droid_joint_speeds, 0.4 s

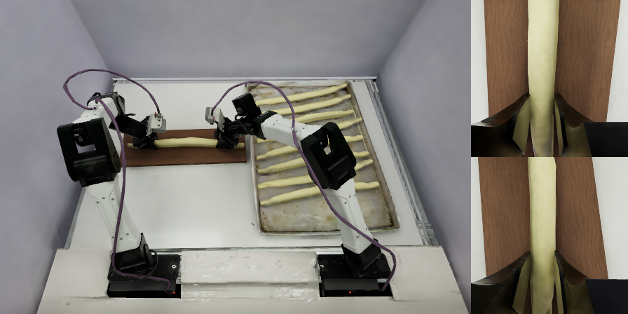R joints 34 136 102 -13 -38 -38, 422 100 42, 8 81 -58, 100 -6 5, 27. L joints 14 127 97 -64 42 102, 422 324 39, 11 -66 -75, -99 -9 -7, 27. Camera -109 45 859, 50 -1 -87, -1 -100 1

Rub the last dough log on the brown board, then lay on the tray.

[0.04, -0.05, -0.19, 0.17, 0.03, 0.03, 0.85, 0.02, -0.09, -0.17, 0.08, 0.01, 0.01, 0.86]
